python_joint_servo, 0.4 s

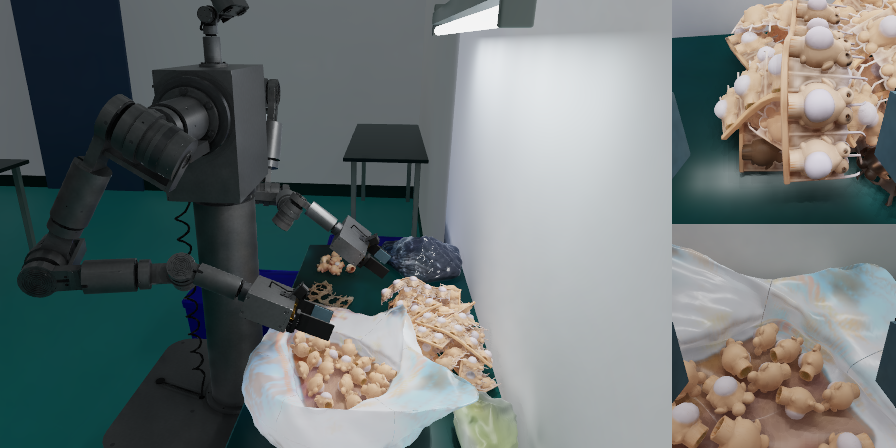R joints 59 -86 71 118 -46 -25 -152, 312 -400 220, 93 2 -37, 12 -96 25, 82. L joints -89 -114 165 -73 58 80 -73, 415 26 150, 80 -4 -60, -7 -100 -2, 78. Camera 418 -1214 715, -10 93 -34, 99 10 0
right.servo_j([1.026, -1.500, 1.245, 2.060, -0.806, -0.438, -2.659])
right.gripper.move(0.082)
left.servo_j([-1.550, -1.992, 2.879, -1.277, 1.010, 1.395, -1.271])
left.gripper.move(0.078)

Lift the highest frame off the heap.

right.servo_j([1.025, -1.495, 1.253, 2.056, -0.801, -0.429, -2.655])
left.servo_j([-1.522, -2.016, 2.862, -1.221, 1.083, 1.364, -1.303])
left.gripper.move(0.076)
